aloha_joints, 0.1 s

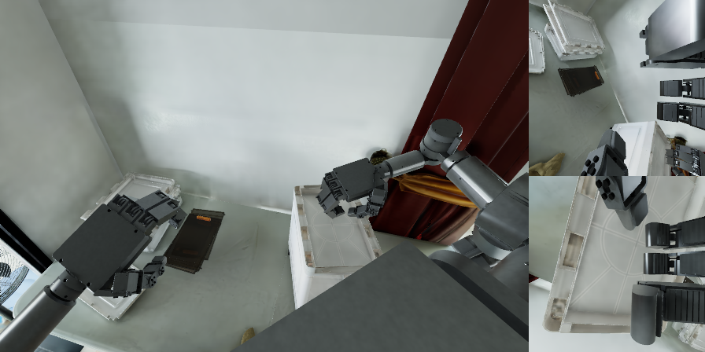R joints -90 48 -76 90 117 -87 91, 351 -464 373, -7 0 -100, -72 -69 5, 10, tips -62 -80 124, -59 -93 117, -36 -110 117, -6 -90 64. L joints -97 -88 -66 97 -112 -40 -67, 408 0 500, 24 -39 -89, 70 -57 43, 60, tips -58 77 133, -67 142 127, -47 171 130, -11 105 32. Torso joints 238. Base. Head -30 41. Camera 46 -28 931, 66 -38 -66, -50 -87 0
[-1.685, -1.531, -1.149, 1.700, -1.948, -0.706, -1.170, 0.46, -0.058, 0.077, 0.133, -0.067, 0.142, 0.127, -0.047, 0.171, 0.130, -0.011, 0.105, 0.032, -1.565, 0.842, -1.320, 1.568, 2.036, -1.516, 1.589, 0.08, -0.062, -0.080, 0.124, -0.059, -0.093, 0.117, -0.036, -0.110, 0.117, -0.006, -0.090, 0.064, 0.238, 0.000, 0.000, 0.000, -0.523, 0.717]

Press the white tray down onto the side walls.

[-1.685, -1.531, -1.149, 1.700, -1.948, -0.706, -1.170, 0.48, -0.059, 0.078, 0.133, -0.067, 0.141, 0.127, -0.046, 0.170, 0.130, -0.011, 0.105, 0.032, -1.622, 0.839, -1.250, 1.590, 2.048, -1.516, 1.586, 0.10, -0.062, -0.081, 0.124, -0.059, -0.092, 0.117, -0.036, -0.110, 0.117, -0.006, -0.090, 0.064, 0.238, 0.000, 0.000, 0.000, -0.522, 0.717]
